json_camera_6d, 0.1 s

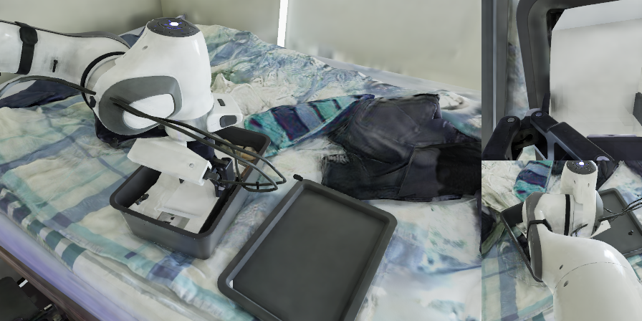R -82 54 692, 2 70 72, -90 -30 31, 80. Camera 657, 0 -76 -65
{"arm": {"position": [-0.082, 0.054, 0.692], "rotation": [-0.428, 0.654, -0.624, -0.903, -0.296, 0.310], "gripper": 0.080}}

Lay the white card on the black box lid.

{"arm": {"position": [-0.040, 0.041, 0.658], "rotation": [-0.474, 0.623, -0.622, -0.880, -0.317, 0.352], "gripper": 0.040}}
